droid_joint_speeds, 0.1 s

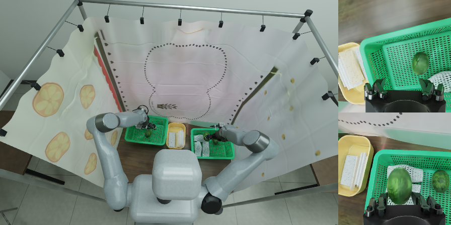R joints -101 -54 22 104 139 -19 -13, 460 -322 187, 23 25 -94, 17 -96 -21, 52. L joints -61 -72 129 -91 28 -28 2, 535 133 180, 13 -21 -97, 30 94 -17, 77. Camera -86 -4 1468, 52 0 -85, 3 -100 2

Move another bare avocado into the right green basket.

[-0.01, -0.13, -0.29, -0.14, -0.01, -0.07, 0.28, 0.47, 0.39, 0.10, -0.09, 0.15, 0.42, 0.12, 0.29, 0.12]
